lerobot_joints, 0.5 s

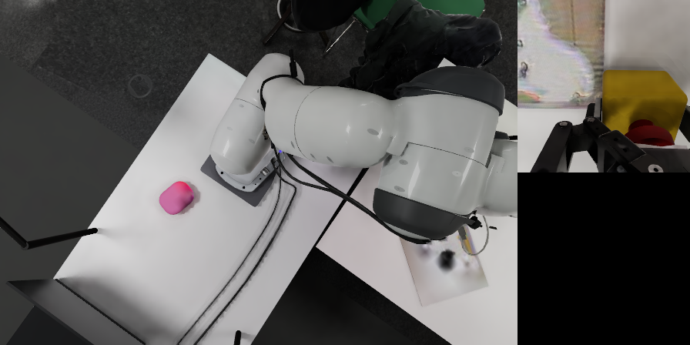R joints -86 36 15 -118 -10 161 -25, 579 221 14, 11 13 -99, -76 65 0, 74. Camera 89 -130 954, -4 6 -100, 83 56 0
{"j1.pos": -86.0, "j2.pos": 36.4, "j3.pos": 14.8, "j4.pos": -118.2, "j5.pos": -10.3, "j6.pos": 160.7, "j7.pos": -25.2, "grip.pos": 84}

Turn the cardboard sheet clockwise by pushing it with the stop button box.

{"j1.pos": -85.9, "j2.pos": 36.2, "j3.pos": 14.7, "j4.pos": -118.4, "j5.pos": -10.3, "j6.pos": 160.7, "j7.pos": -25.2, "grip.pos": 38}
